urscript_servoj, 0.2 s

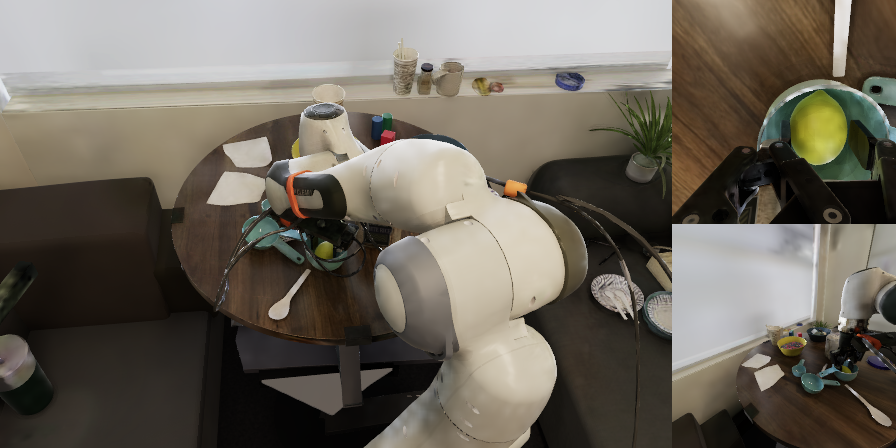R joints 24 -7 -7 -133 -2 126 52, 467 145 42, 0 0 -100, 54 84 0, 50. Camera -306 171 897, 70 -4 -71, -6 -100 0
servoj([0.4192, -0.1253, -0.1155, -2.3261, -0.0333, 2.2023, 0.9114])
rq_move(110)

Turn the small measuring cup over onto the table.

servoj([0.4186, -0.1409, -0.1136, -2.2954, -0.0394, 2.1553, 0.9103])
rq_move(109)
